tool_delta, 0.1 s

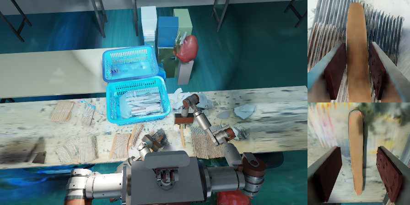R 216 1345 550, 2 98 -20, 100 -1 3, 37. L 9 1342 428, 36 85 40, 74 0 -67, 22. Camera 1402, -1 86 51, 100 2 0

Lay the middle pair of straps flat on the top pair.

R497493501501500504499 L500500500500500500494
